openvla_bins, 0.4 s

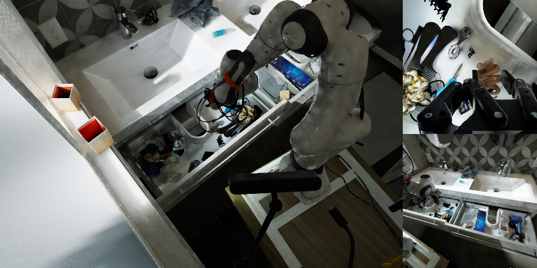R 64 -141 1319, -19 45 87, -94 -34 -3, 42. Camera 972, 1 -46 -89

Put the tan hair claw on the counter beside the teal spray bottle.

128 128 128 127 128 128 6
